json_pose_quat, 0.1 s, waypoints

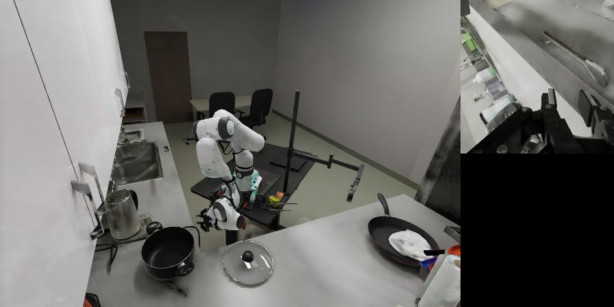R 346 -101 14, -4 -90 -44, 48 37 -79, 30. Camera 1088 642 967, -74 -51 -45, -57 82 0
{"arm": {"position": [0.346, -0.101, 0.014], "rotation": [0.116, 0.222, 0.819, -0.516], "gripper": 0.030}}

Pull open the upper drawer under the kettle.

{"arm": {"position": [0.346, -0.101, -0.006], "rotation": [0.114, 0.224, 0.818, -0.517]}}
